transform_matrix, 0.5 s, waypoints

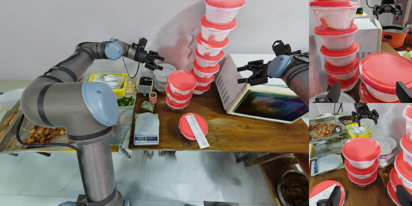R 574 -380 353, 27 81 -52, 95 -32 -1, 88. L 726 -24 304, -9 -94 -33, -100 9 0, 88. Camera 80 -4 767, 60 4 -80, 4 -100 -2
right matrix: 0.169 0.948 0.269 0.574 0.487 -0.318 0.814 -0.380 0.857 -0.007 -0.515 0.353; gripper: 0.088
left matrix: -0.029 -0.996 -0.088 0.726 -0.326 0.093 -0.941 -0.024 0.945 0.002 -0.327 0.304; gripper: 0.088

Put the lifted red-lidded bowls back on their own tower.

right matrix: 0.173 0.954 0.244 0.707 0.532 -0.299 0.792 -0.412 0.829 -0.007 -0.560 0.380
left matrix: -0.013 -0.999 -0.041 0.797 -0.254 0.043 -0.966 -0.115 0.967 -0.002 -0.254 0.382
